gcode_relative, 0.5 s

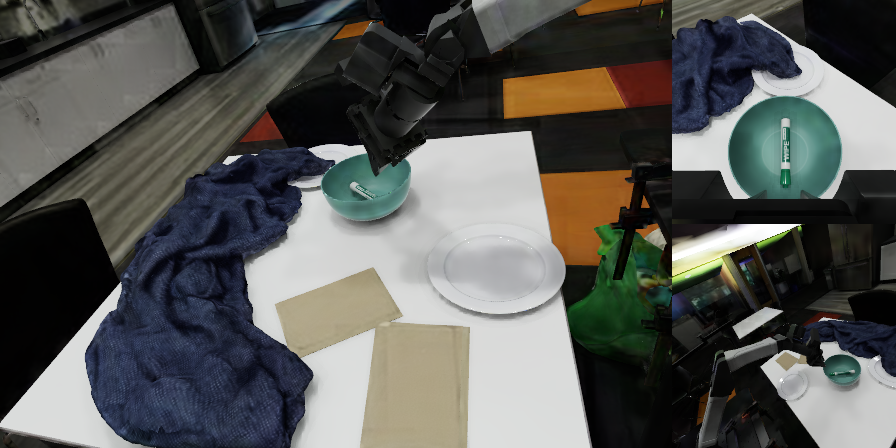R 584 -61 115, 55 -51 -66, -68 -73 -1, 34. Camera 434 538 470, 33 -74 -59, -94 -24 -22

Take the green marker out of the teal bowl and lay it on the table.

G91 G1 X34.1 Y-33.5 Z-25.9 A0.3 B0.1 C-0.5 S34.3
